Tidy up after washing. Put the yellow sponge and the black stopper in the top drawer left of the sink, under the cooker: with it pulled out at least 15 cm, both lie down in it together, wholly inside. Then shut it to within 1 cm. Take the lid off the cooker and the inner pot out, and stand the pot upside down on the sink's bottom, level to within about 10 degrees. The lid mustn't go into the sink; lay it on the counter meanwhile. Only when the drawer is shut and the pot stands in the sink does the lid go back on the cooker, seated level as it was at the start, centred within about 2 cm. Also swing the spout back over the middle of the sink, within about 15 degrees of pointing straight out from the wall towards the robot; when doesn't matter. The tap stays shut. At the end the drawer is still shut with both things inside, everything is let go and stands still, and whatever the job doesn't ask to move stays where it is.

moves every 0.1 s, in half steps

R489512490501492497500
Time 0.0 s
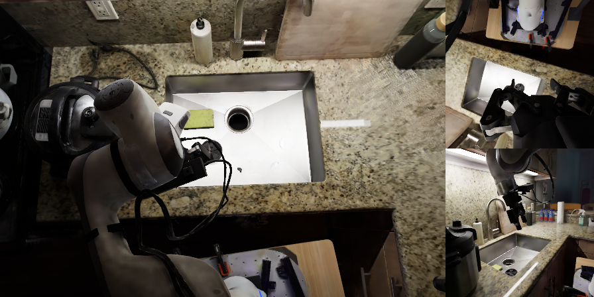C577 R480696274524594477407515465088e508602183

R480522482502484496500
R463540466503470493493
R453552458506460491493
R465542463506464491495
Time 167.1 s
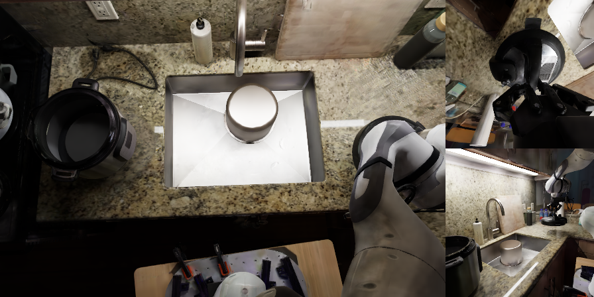C577 R624702295521596520431500572023e529606202

R500498504
hold
hold
hold
hold
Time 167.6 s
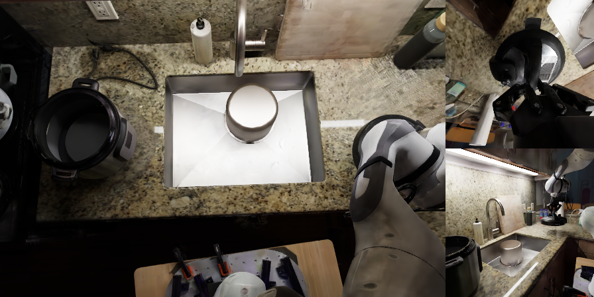C577 R624702295521596520431500572023e530606202

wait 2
R496502500e500500500
R483504510499498503490e501500502
R463510527498496504490e502502503
R439516542497494507490e501502506
R412522559496492509490e502502508
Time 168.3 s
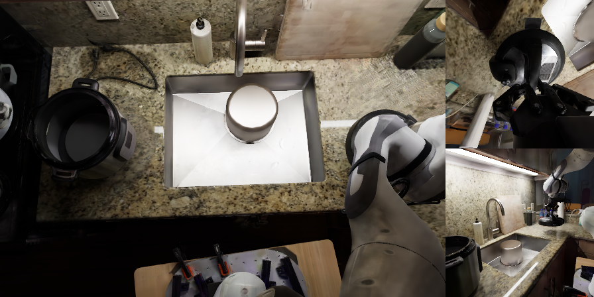C577 R618703301519596522428499569023e530606203

R384526571493492511490e504502510
R358528578492490514490e504502510
R335526583492488514490e504502510
R316522583492484514490e504502507
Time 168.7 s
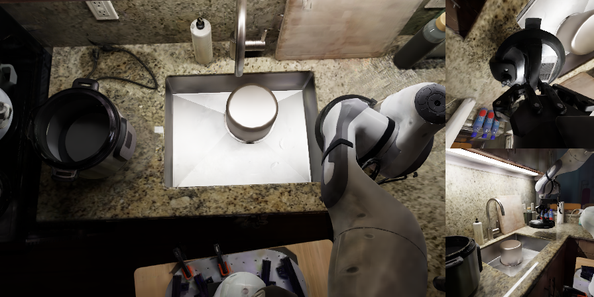C577 R600706313512597521423496563023e530606205

R298516577492484514490e503502505
R282510568492482514490e505502504
R268502558491480512490e506502501
R255492545491480512490e505500497
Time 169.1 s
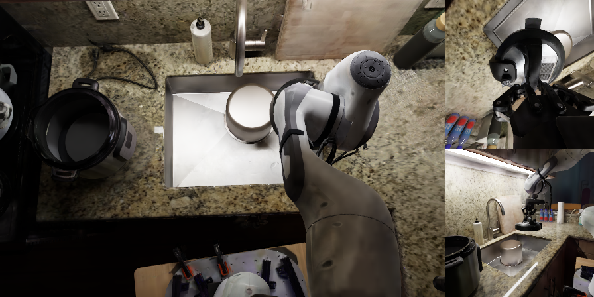C577 R562706329503598521415491552023e529606206

R246480529493478511490e507500493
R240466512495478510490e509500488
R241452495496478509490e512498481
R243438475497478507490e513498476
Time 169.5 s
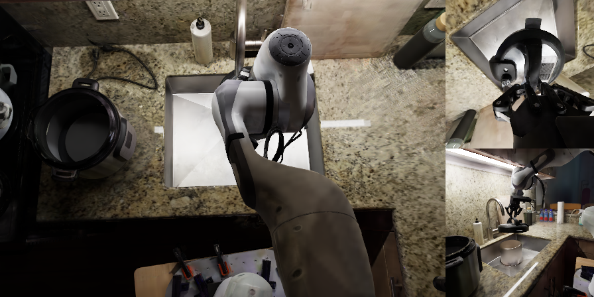C577 R526701334497598520410489541023e528606205

R249426455499478506490e514498470
R259414437502478503490e516496465
R274406418506480501490e517496459
R292402402507482500490e518496454
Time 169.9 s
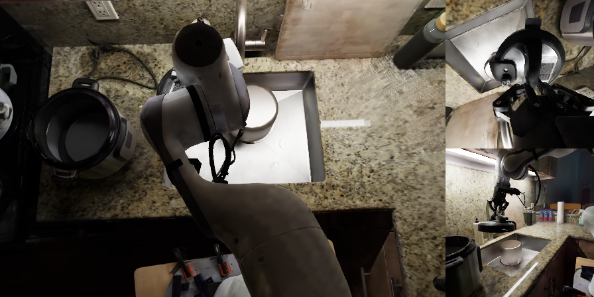C577 R481685329492597524405485526023e527605201

R310402389510482496490e516496450
R329406378511484495490e515496448
R349412372512486493490e514498447
R367420371514488492490e512498448
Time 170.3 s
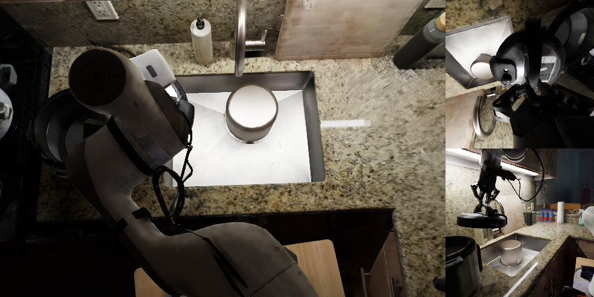C577 R454670316489595530403484515023e528604196

R385430371515490491490e511498449
R406438377515492491490e509500450
R423450386515494491490e507500451
R441462396515496491490e505500455
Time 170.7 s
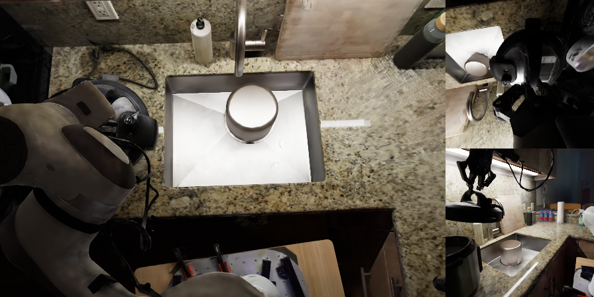C577 R432655296488591539401484505023e529604189

R456474410514498492490e505502459
R470486425511500491490e504502465
R485500441508502490490e504502472
R499512461505504492490e504502479
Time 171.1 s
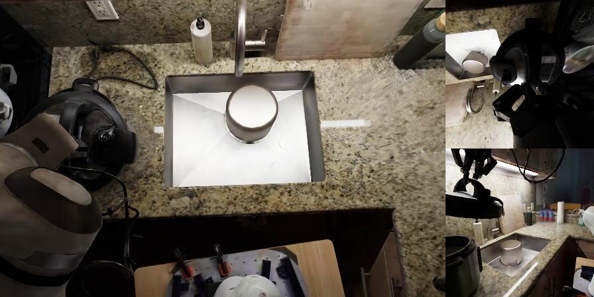C577 R424648285487588545401485502023e529604185

R511520479502504492490e503502486
R518526491500504493490
R521528496500506493490
R521530496500506493490
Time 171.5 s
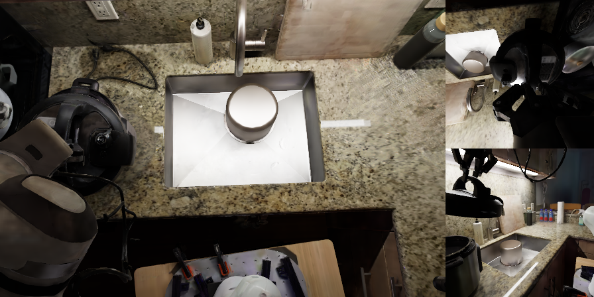C577 R423647284487588546401485502023e529604184

R520530495500504493490
R519530493499504494490
R515526493499504494490
R510516494
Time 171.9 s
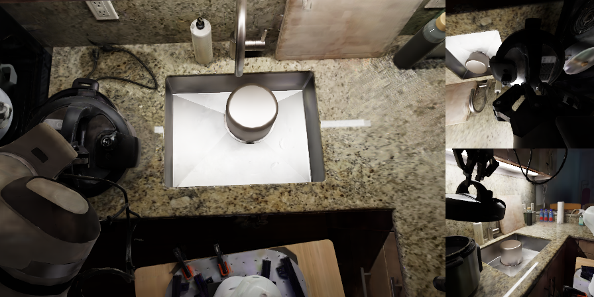C577 R425650283490588546401487503023e529604183

R505506497
hold
hold
hold
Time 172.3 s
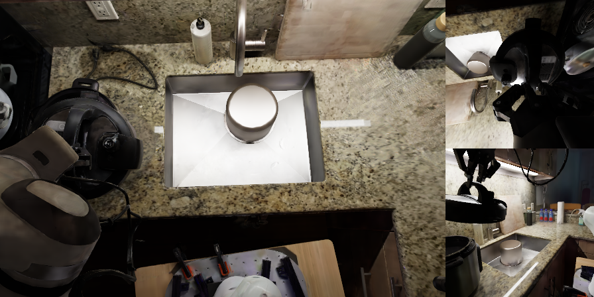C577 R426651283491588546401488504023e529604183

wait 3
R485510514499500498490
R471520529495500496490
R454534547493500493490
R437544565490500492490
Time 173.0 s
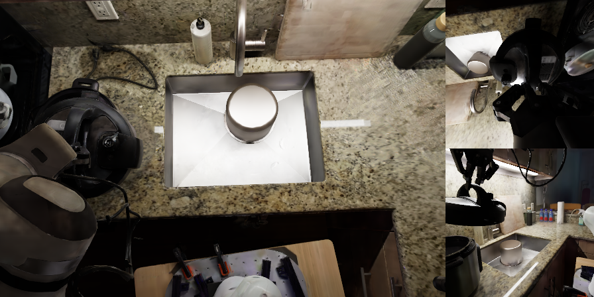C577 R425653284492589545401489504023e528604184

R429544572489498493490
R421546577489498493490
R413546577487496494490
R414542574487494494490
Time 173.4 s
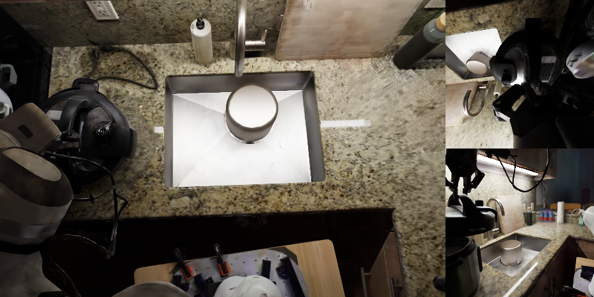C577 R417660293499591542400496507023e513603192

R412544575485494495490
R413546577485494495490
R420544573487494494490
R433554560490494495490
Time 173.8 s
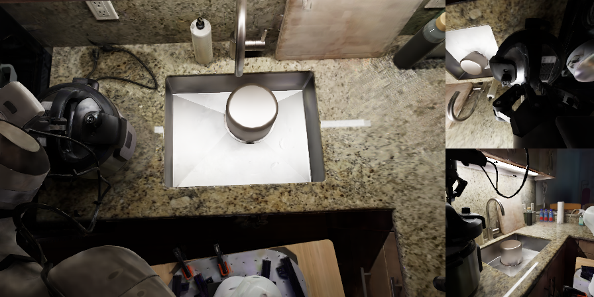C577 R408667302501593537400499506023e500604199

R447566547491494496490
R462562530492496498490
R473552521494496501490
R482538516495496503490
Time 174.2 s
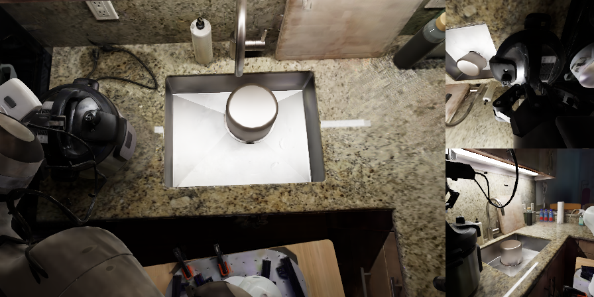C577 R404676305504593535400502506023e492606204

R484528512496496505490
R489520509496496505490
R490518506496496505490
R491516505496496505530
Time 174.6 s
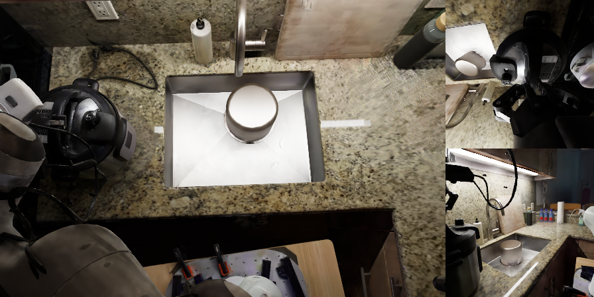C577 R403677306504593536400502506023e492607204

R491516505495496503530
R491516505495496503530
R494520501495496503522
R494526499494496501513
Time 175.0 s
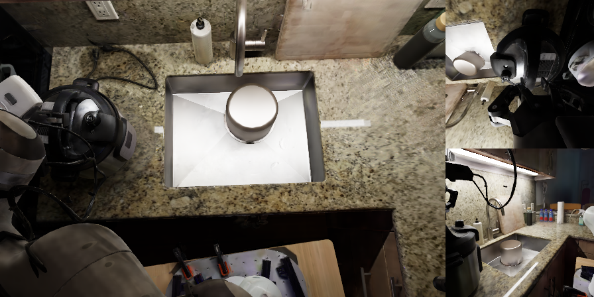C577 R403676307502593536400500505050e491607204

R496526498496498500505
R498524497
R497516495
R497508495
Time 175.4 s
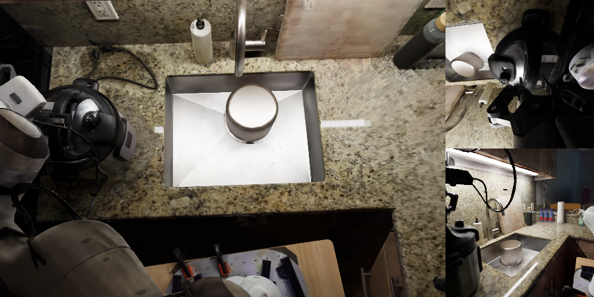C577 R402679307502594534400500505053e491607205

R500500496
R501496497
R502496499
R502496499
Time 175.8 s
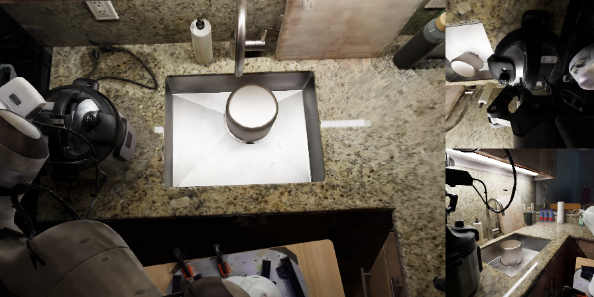C577 R402679307502594534400500504053e491607205

R501474490
R501454483
R500418469
R504390457
R506388456
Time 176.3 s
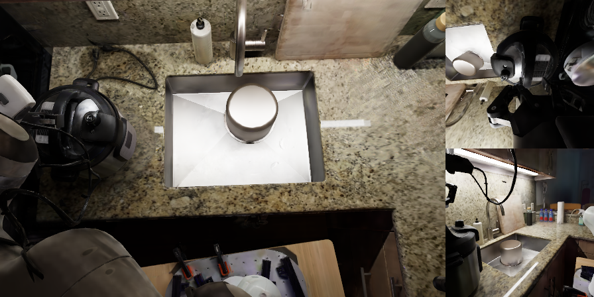C577 R401670304500594535400499504053e493606203

R507396458
R507432472
R507464484
R505488492
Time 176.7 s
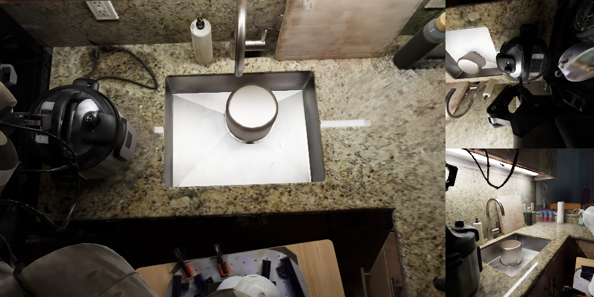C577 R401659300499594535400498504053e495605201

R505498497499502494500
R505498497499502494500
R503498498
hold
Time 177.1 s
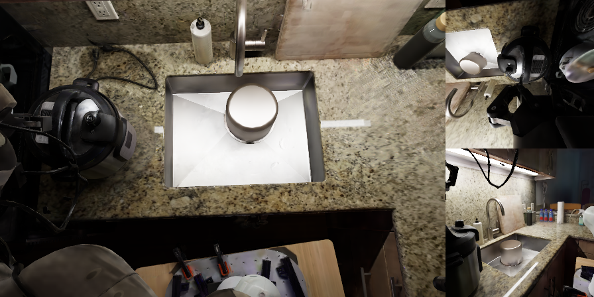C577 R402659299501594534400499504053e495605201

R499496503
R500498507
R501500509
R502500508
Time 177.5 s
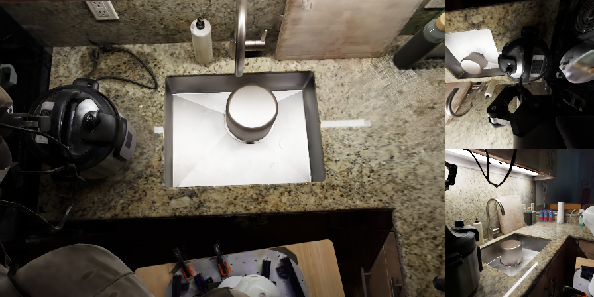C577 R402659299502594534400500504053e494605202

R503500505
hold
hold
hold
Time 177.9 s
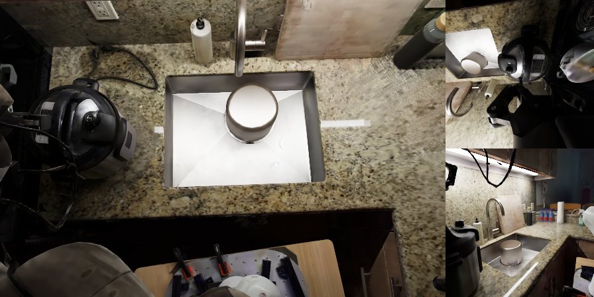C577 R402659300502594534400500505053e494606202

hold
hold
hold
hold
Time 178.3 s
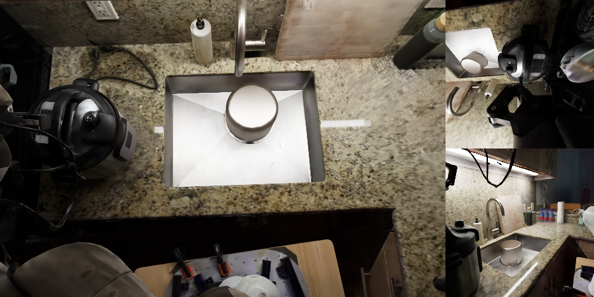C577 R402659300502594534400501504053e494606202

hold
hold
hold
hold
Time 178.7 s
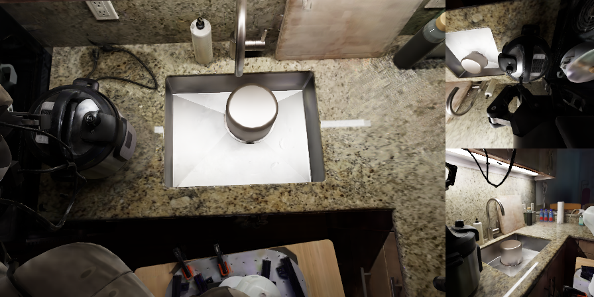C577 R402659300502594534400501504053e494606202

hold
hold
hold
hold
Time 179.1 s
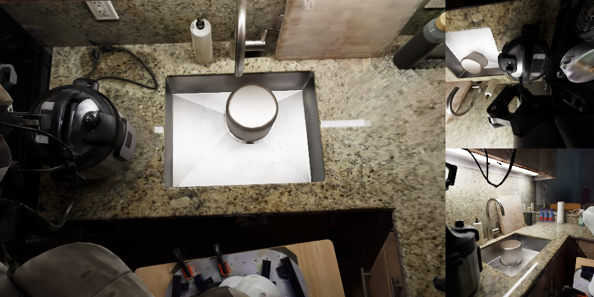C577 R402659300502594534400501504053e494606202

done
